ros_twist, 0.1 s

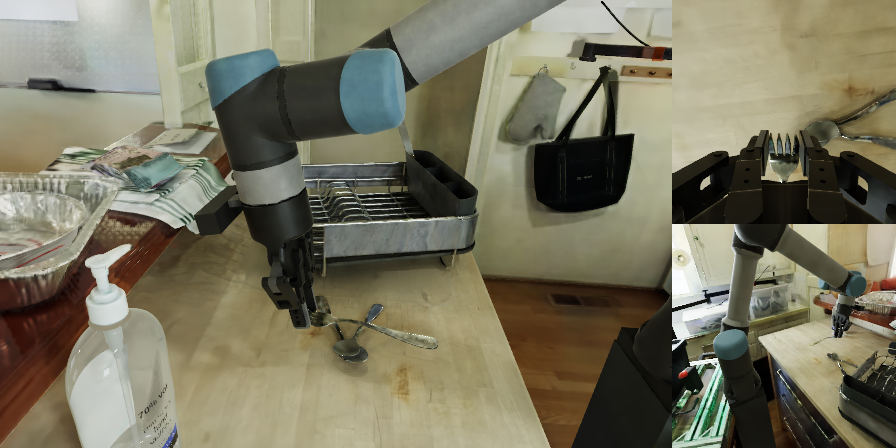R 530 29 115, -23 3 -97, -13 -99 0, 25. Camera 474 492 461, 4 -90 -44, -100 -6 4

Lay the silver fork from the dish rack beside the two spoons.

twist: {linear: {x: -0.002, y: 0.003, z: -0.065}, angular: {x: 0.00, y: 0.00, z: 0.00}}
gripper: {position: 0.000}
